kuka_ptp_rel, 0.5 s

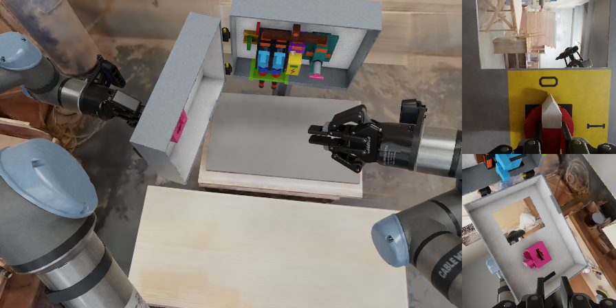R joints -66 -100 -124 11 133 92, 503 -49 1204, 28 87 -39, -52 -20 -83, 20. L joints -60 -134 -69 -156 45 90, 565 284 1121, -27 -96 0, 0 0 100, 21. Camera 247 80 1769, 35 5 -94, 5 -100 -3

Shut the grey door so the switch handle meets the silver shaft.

R: PTP_REL {A1 -9.99, A2 12.66, A3 -2.14, A4 -18.02, A5 -3.46, A6 -41.36}
R: GRIP(20.0)
L: PTP_REL {A1 0.44, A2 12.75, A3 -22.20, A4 8.75, A5 -15.04, A6 0.64}
L: GRIP(20.9)
